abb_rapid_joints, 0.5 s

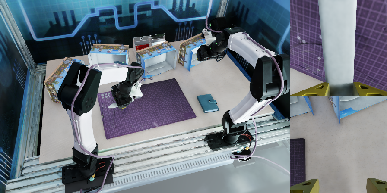R joints 0 74 67 -47 0 0, 338 -305 200, 57 -1 -82, -1 -100 0, 43. L joints -43 98 66 -53 -20 32, 268 134 71, 28 21 -94, -92 -23 -33, 22. Camera -438 176 856, 67 -16 -73, -24 -97 -1
T_ROB_R: MoveAbsJ [0.0,74.3,66.6,-47.0,0.4,0.2], vmax, fine, tool0;
T_ROB_R: g_MoveTo 43.4;
T_ROB_L: MoveAbsJ [-42.9,98.0,65.9,-53.5,-19.8,31.7], vmax, fine, tool0;
T_ROB_L: g_MoveTo 21.6;

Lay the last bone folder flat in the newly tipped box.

T_ROB_R: g_MoveTo 44.4;
T_ROB_L: MoveAbsJ [-35.3,103.8,64.5,-43.7,-37.6,19.4], vmax, fine, tool0;
T_ROB_L: g_MoveTo 15.1;
